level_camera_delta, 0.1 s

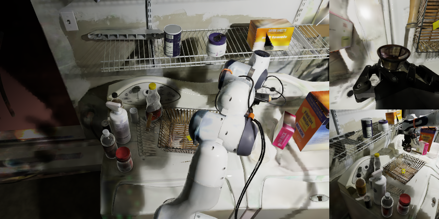R 414 997 882, -1 100 -1, -99 -1 13, 78. Camera 1102, 0 76 66, 100 -1 0

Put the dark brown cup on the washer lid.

R536523500500496499460
